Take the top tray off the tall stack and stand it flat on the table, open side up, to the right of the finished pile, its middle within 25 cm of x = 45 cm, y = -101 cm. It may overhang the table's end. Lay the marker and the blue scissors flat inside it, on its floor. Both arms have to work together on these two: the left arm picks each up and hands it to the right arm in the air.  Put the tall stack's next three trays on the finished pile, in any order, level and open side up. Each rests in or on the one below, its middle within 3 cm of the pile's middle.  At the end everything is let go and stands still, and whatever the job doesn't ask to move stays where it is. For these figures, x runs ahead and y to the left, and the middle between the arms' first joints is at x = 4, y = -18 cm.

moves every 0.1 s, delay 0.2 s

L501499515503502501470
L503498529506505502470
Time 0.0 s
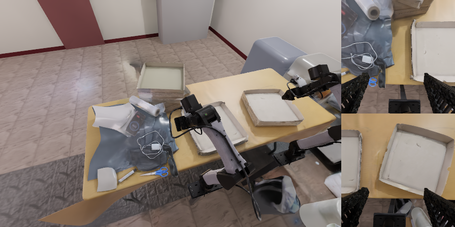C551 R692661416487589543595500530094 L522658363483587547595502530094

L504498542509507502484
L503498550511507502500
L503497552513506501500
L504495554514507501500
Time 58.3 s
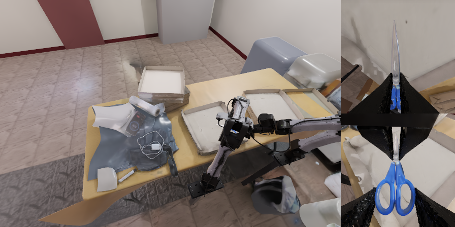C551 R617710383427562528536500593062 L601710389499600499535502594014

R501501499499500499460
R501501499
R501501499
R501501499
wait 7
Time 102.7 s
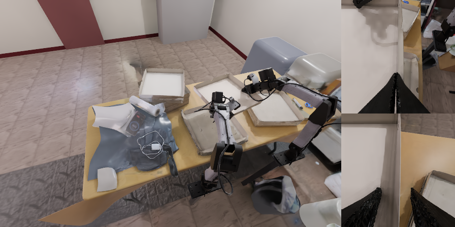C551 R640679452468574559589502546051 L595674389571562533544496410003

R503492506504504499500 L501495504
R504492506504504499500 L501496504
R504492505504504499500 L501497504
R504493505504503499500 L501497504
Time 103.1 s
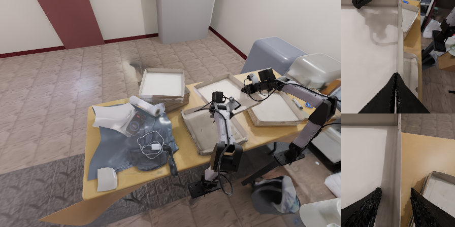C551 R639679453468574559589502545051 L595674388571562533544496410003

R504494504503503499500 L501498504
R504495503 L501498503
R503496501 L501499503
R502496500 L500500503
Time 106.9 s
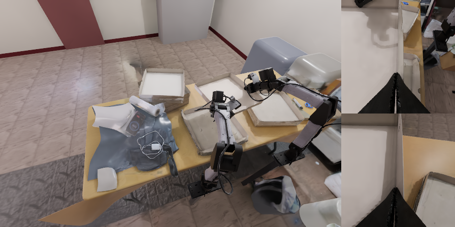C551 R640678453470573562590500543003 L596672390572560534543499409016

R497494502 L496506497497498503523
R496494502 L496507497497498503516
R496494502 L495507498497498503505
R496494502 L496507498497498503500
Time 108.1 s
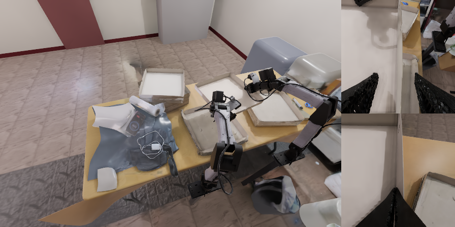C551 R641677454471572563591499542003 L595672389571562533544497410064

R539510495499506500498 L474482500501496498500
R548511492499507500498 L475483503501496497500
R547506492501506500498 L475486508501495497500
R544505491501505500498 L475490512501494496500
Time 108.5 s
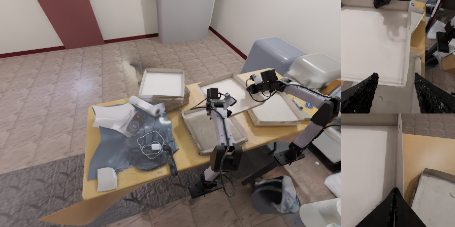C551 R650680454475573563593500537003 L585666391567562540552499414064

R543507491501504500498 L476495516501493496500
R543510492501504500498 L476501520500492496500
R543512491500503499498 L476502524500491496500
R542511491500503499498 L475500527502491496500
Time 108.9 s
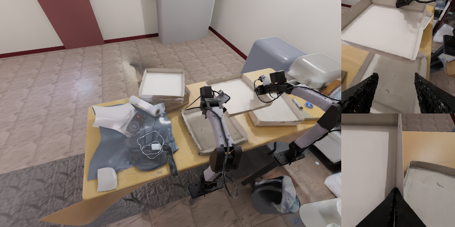C551 R665682452480572566596501528003 L575663394564561547560500420064

R540510491500503499498 L474499530503490496500
R540511490501503499498 L473499531504489497500
R540512489500503499498 L472501532504489497500
R541513489500502499498 L471502532504488498500
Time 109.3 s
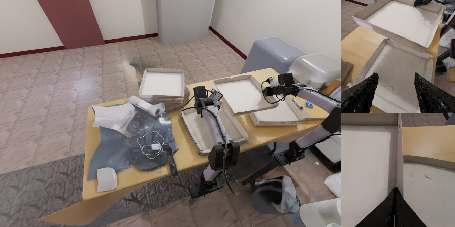C551 R679684451486572567598501520003 L567664399559560553568497427064

R540512490500502499498 L469504533504487498500
R540512490500502499498 L469505534504487499500
R538513489500502499498 L468507533504487499500
R538513489500502499498 L468510533504487499500
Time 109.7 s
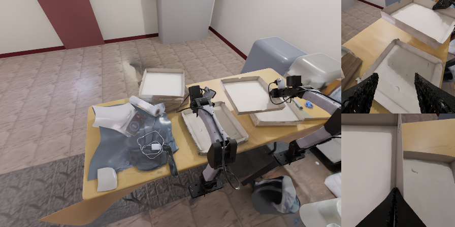C551 R694687450491572568599501512003 L559665406554558561576497436064

R538514488500502499498 L467511533504487499500
R538513489500502500498 L467514532504487499500
R537514489500501500498 L468518531503486499500
R536513489500501500498 L467520531502486499500
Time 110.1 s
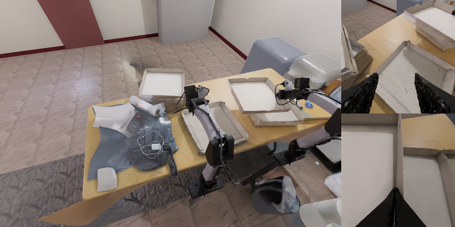C551 R708690448497572569600501504003 L551666413546556569584498446064

R535514489499501499498 L467522531502486499500
R535515490499501500498 L467522531502486499500
R535518490498501500498 L467521532502486500500
R535522490497501500498 L468521532502486500500
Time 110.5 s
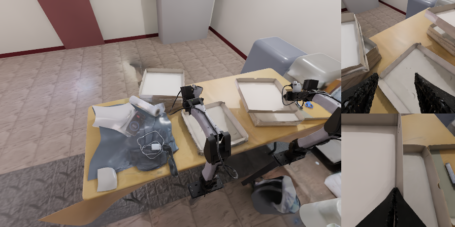C551 R722691447502571570600501497003 L543670420537555575590498457064

R535527490496501501498 L469520534503485500500
R534530491495501501498 L470517536504485500500
R534532491495501502498 L471513538505484500500
R533532491496501502498 L472511540505484501500
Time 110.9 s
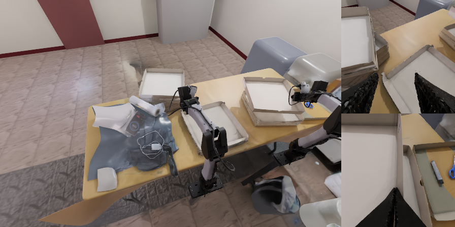C551 R737693445508570571599500489003 L536675427528556578595497469064

R520526494497499502498 L479505532505488501500
R514529495497498502498 L482500532506489502500
R509531496498498502498 L484497531507490502500
R510535495497498502498 L486498533507491502500
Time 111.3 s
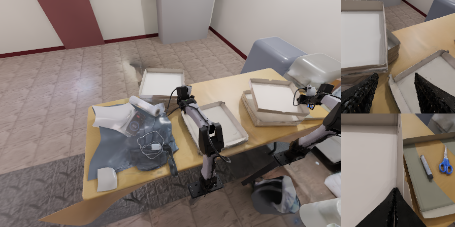C551 R747697443511571570599500484003 L529680433517557580598497481064

R507533492496499502498 L491500527505494501500
R501531494496498502498 L495502524504495501500
R497529495497497502498 L496500523505495501500
R496531494496497503498 L496500522505496501500
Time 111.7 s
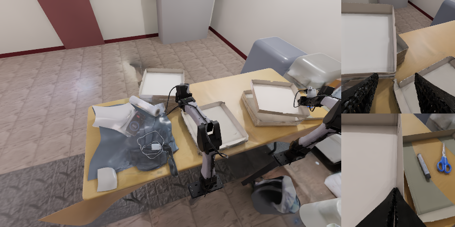C551 R751702443513570570598499483003 L526680439511555582599497488064

R495533493496497503498 L497501522505496501500
R495532492496497503498 L496501521505496502500
R495530493496497503498 L497501521505497502500
R496529493496497503498 L497500521505497502500
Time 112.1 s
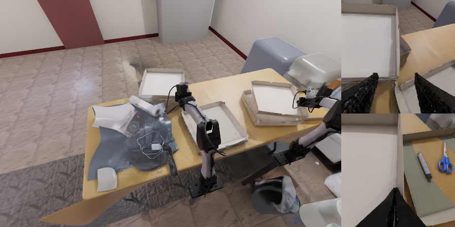C551 R752705444513570570598499483003 L525681441508555583600497492064

R496528493496497503498 L497500521505497501500
R495526492496497503498 L498500518504498501500
R494524492496497503498 L499500515504498501500
R493522492496497503498 L500500514504499502500
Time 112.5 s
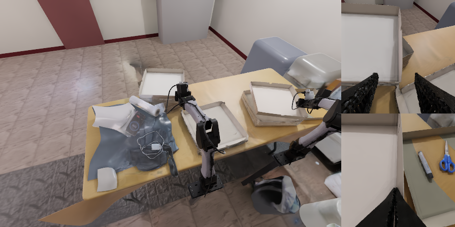C551 R752708444513570570599499483003 L524681444506555583600498495064

R493522491495497503498 L501501513504499501500
R493522491495497503498 L501500513504500501500
R493522491495497503498 L500500511504500501500
R494520492495498503498 L499499507503500501500
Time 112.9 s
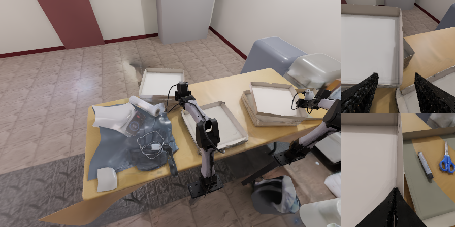C551 R752708444513570571599499483003 L524681445505554584600498495064

R496512494497499502498 L499497504
R498504497 L500497502
R498502498
R498502498
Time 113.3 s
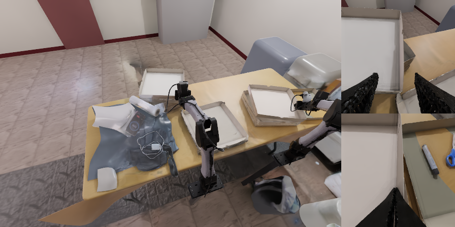C551 R751713442510572568599501485003 L524681447504552586600499496064

R499502498
R499502498
R499502498
R499502498
R499502498
R499501498
R499501498
R499502498
R499502498
R499502498
R499501498499500501524 L502505507496500500462
R499501498499500501524 L504509515493500500462
R499501498499500500517 L506514519490500501480
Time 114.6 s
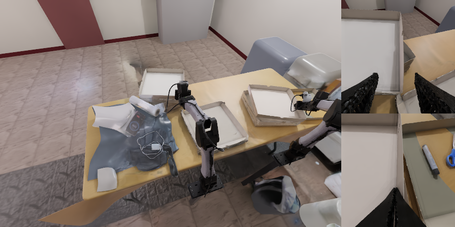C551 R751713442510572569599501485009 L524680448504551586600499495047

L507521514488500500500
L504523506488500500500
L501523501490500500500
L499521499492499500500
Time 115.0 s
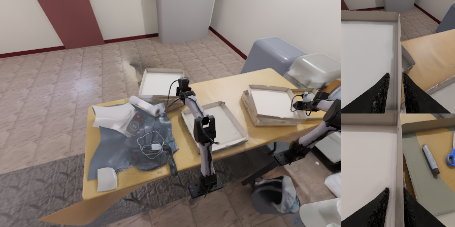C551 R751713442510572569599501485025 L526682456505555583600500494026

L499518499494500500500
L500516500495500500500
L501514501496500500500
L501511500496500501500
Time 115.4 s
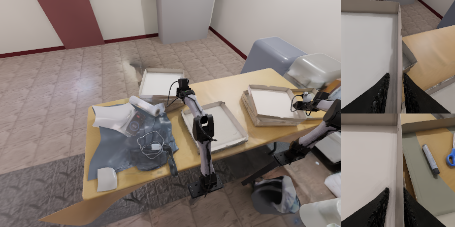C551 R751713442510572569599501485025 L526686457505559580600499495026

L501511499497500501500
L500512498
L499511497
L499511497
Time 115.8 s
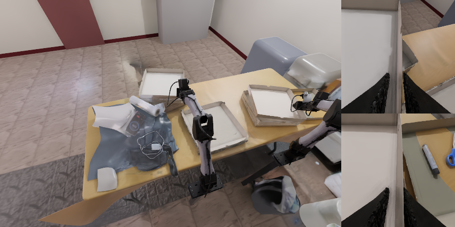C551 R751713442510572569599501485025 L526688458505560580600499495026

L499511497
L499511497
L499511497
L499508498
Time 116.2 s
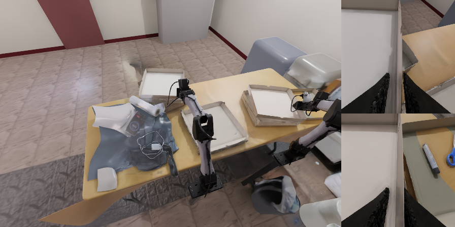C551 R751713442509572568599501485025 L526688458504561579600499495026

L499503499
hold
hold
R500488493500500500526 L499500500500500500474
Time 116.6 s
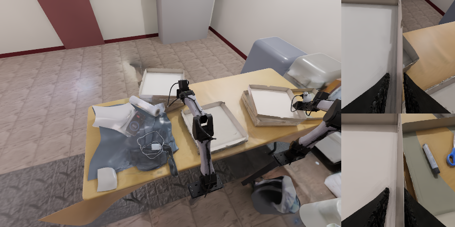C551 R751713442509572568599501485025 L526690457504562578600499495026

R499476486500500500526 L499500499500500500474
R497464483501500500513 L500500499500500500491
R500452485503500499500
R495447494505498498500 L502489495501500500500
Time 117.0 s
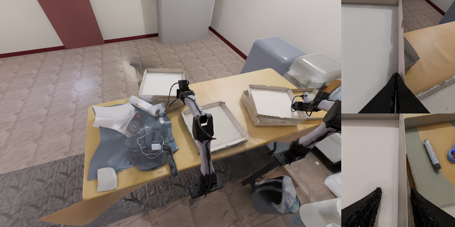C551 R749711437508576564599502485051 L526690457504562579600500495003

R489446501507496498500 L503478490502501500500
R478454509507494498500 L508470484503503500498
R469461513507493498500 L512462478504504500498
R463465520507491498500 L519459471504508500498
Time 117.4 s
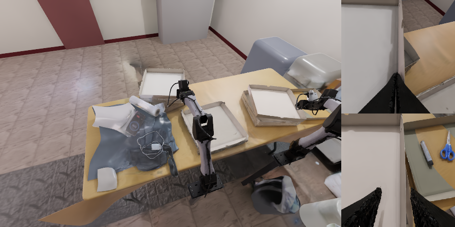C551 R746700432508576564599502485051 L526690457504562579600500495003

R464466522508493498500 L525456469505511500498
R468465523509495498500 L530457469506514500498
R468464523509496498500 L534459470507516501498
R468463524510496498500 L536461471507518501498
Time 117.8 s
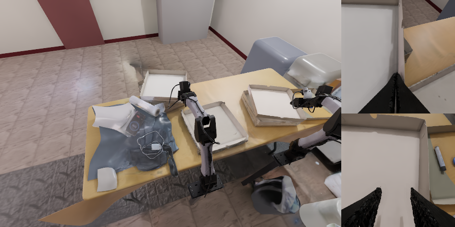C551 R731697435500577564600502498051 L531688448509564577599498490003

R468463524510496499500 L538463472507519501498
R468463524510496499500 L539464472507519500498
R467463524510496499500 L539465471507519500498
R466462525511496500500 L539466470507519500498
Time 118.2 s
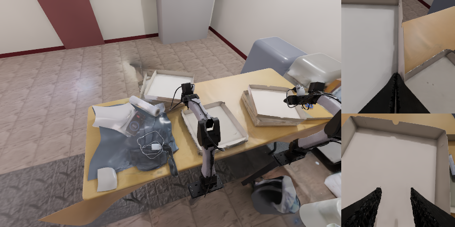C551 R719693438494577563600502507051 L539687441520564574597497476003

R466463525511497500500 L538466469507519500498
R466464525510497501500 L539468469507520500498
R465465526510497501500 L540468468507520500498
R465467527509497501500 L540470468506520500498
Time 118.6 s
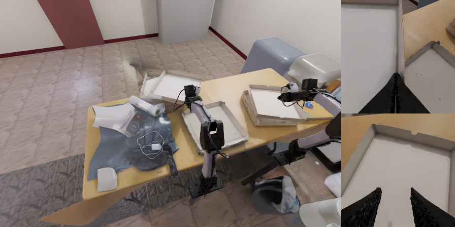C551 R706688441489576565599501515051 L547686433530564570593497463003

R464472527508497502500 L540471467506520499498
R464476527507496502500 L539471466506519499498
R463476527506496502500 L538473465505519499498
R463474528507496502500 L538473465505519499498
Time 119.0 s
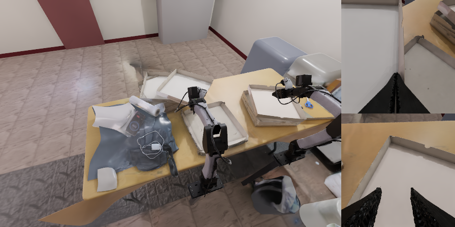C551 R693682445484574566597500523051 L557685425541564565586497449003

R461473528507496503500 L537473465505519498498
R461474527507497503500 L537475464505519498498
R460475527507497503500 L537476464505519498498
R460475527507496503500 L537477463505518498498
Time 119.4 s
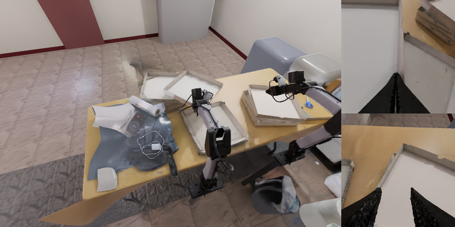C551 R681678449479573564595500531051 L566684417550564558577497437003

R460475527507496503500 L537477463504518498498
R459476525506496504500 L537477463504517497498
R457477524506496504500 L536477463505517497498
R455480520506497504500 L536479462504516497498
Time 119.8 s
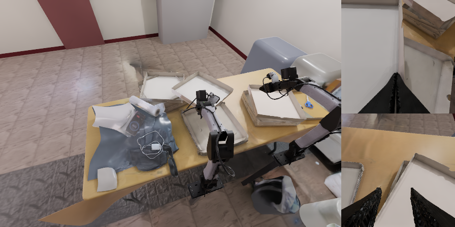C551 R668674453474573564592499539051 L575684409557565550568497426003

R455482517506498504500 L535479462504516496498
R455486512505500504500 L535479463504515496498
R455488509505502504500 L534480462504515496498
R458497507505503504500 L533480462504515496498
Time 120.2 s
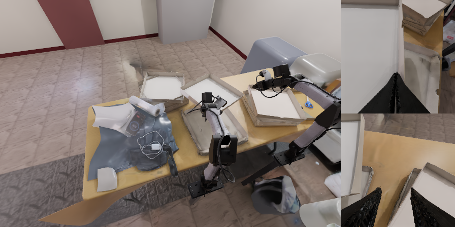C551 R655671454469572562589499545051 L584684400563565542558497418003

R463503507504504504500 L531480464504514496498
R474502511505505504500 L524480471504512496498
R482508515504505504500 L516480479504508496498
R487511517504505504500 L509480485503506496498
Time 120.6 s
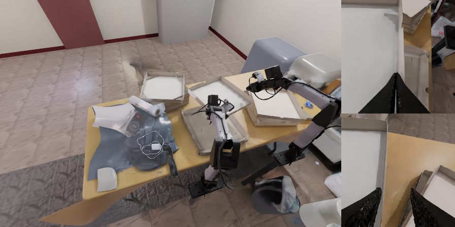C551 R644673450469574560588499547051 L593684393567565535549497413003

R487513517504504504500 L507481487503505496498
R486507518505503505500 L506480488503505496498
R486504518506503505500 L506480488503504495498
R487501519507503506500 L507480488503504495498
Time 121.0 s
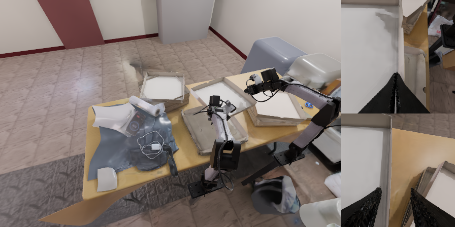C551 R643679449472576558589498545051 L593685392568565535547497412003

R488503519506503505500 L506481490503504496498
R488503518506502505500 L504487493502503497498
R487502518506502505500 L503494497
R488504518506502505500 L502497500
